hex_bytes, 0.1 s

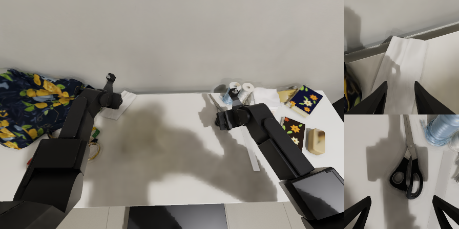R 231 563 300, -11 92 38, 97 1 25, 93. L -262 587 414, 12 85 52, 97 3 -26, 40. Base. Camera 642, -1 87 50, 100 1 0

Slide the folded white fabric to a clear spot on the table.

8188047D48018478020FB7DC7FC8227E87DB80B9A1800800800
